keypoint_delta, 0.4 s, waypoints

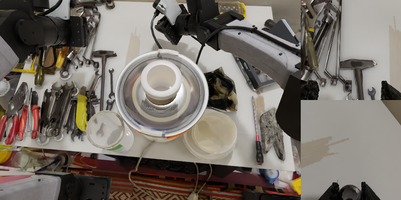R 8 520 441, -65 58 50, 52 -15 84, 22. L -213 414 340, 6 78 62, 100 0 -9, 56. Camera 600, -4 94 33, 100 4 0

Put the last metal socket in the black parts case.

R590445463595562512574543501 L500500500505499500496499500
